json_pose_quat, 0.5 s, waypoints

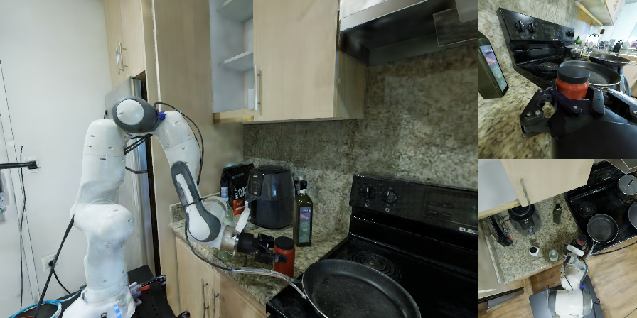R 487 -312 127, 66 -73 -17, -74 -67 3, 72. Camera -39 -740 550, 61 78 -14, 79 -62 -2
{"arm": {"position": [0.487, -0.312, 0.127], "rotation": [0.269, 0.705, -0.301, 0.584], "gripper": 0.072}}

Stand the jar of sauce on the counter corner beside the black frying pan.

{"arm": {"position": [0.492, -0.297, 0.093], "rotation": [0.251, 0.699, -0.289, 0.604], "gripper": 0.032}}
